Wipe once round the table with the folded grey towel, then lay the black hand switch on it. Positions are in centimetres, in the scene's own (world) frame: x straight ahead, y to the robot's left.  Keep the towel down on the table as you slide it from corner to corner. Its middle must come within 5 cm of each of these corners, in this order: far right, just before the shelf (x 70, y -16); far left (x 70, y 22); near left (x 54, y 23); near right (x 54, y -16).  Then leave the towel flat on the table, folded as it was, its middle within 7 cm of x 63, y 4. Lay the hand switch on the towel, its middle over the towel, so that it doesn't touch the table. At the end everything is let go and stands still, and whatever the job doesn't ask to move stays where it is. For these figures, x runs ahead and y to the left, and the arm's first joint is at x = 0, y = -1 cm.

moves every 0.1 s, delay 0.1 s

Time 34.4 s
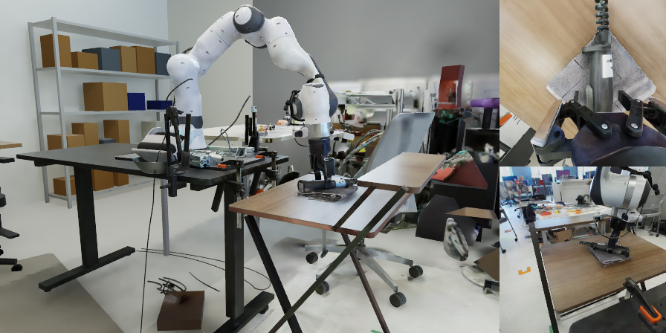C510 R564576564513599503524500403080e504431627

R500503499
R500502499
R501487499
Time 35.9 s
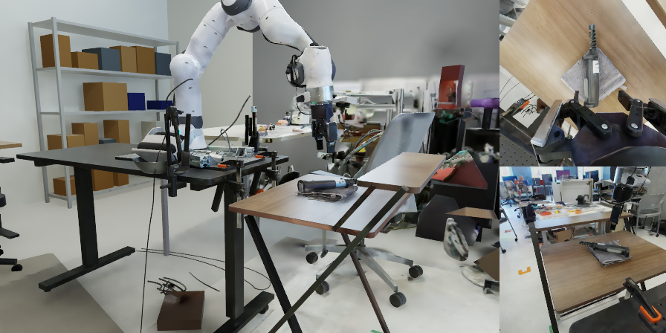C510 R564547564512599504525500403080e493414634

R499494500
R499495500
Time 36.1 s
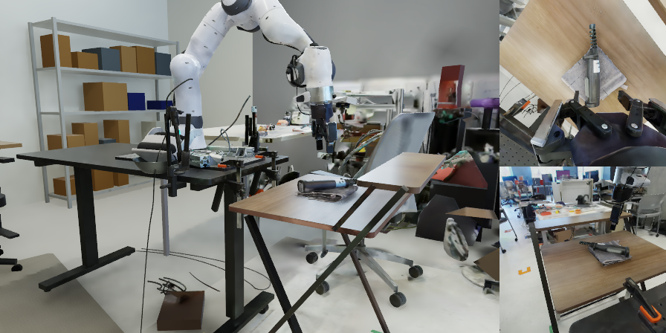C510 R564546564512599503524500403080e493414634

R500496500
R500498500
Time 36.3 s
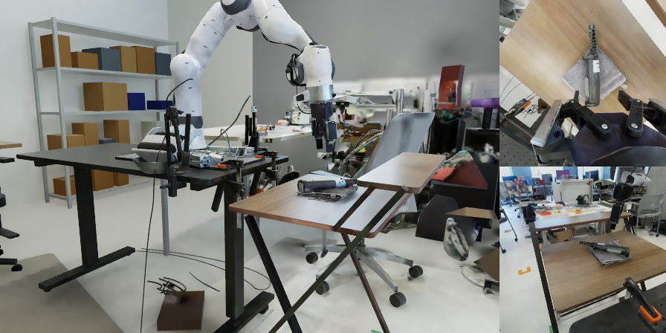C510 R564546564512599503523500403080e493413634

hold
hold
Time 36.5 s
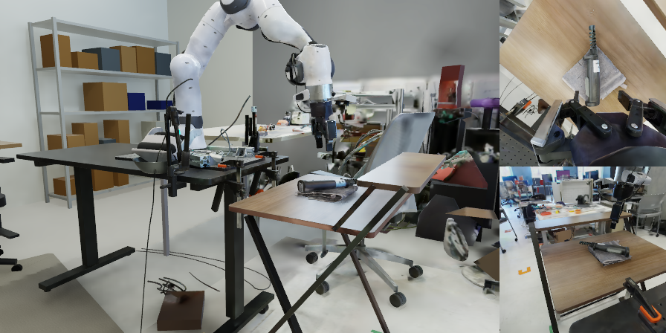C510 R564545564512599503523501403080e492413634

R501502499
R501502499
R501502498
R501502498
R501502498
R501502499
R501502499
R501502499
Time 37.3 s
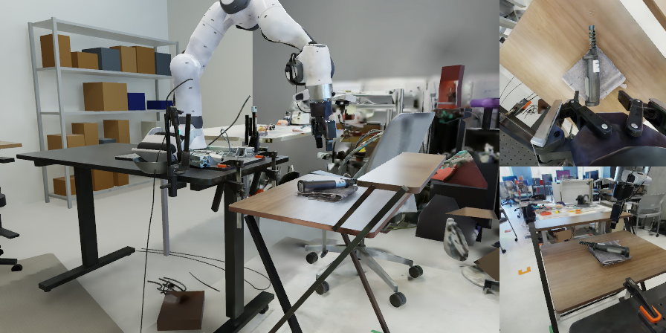C510 R564545564512599503523500403080e492413634

R501502499
R501502499
R501502499
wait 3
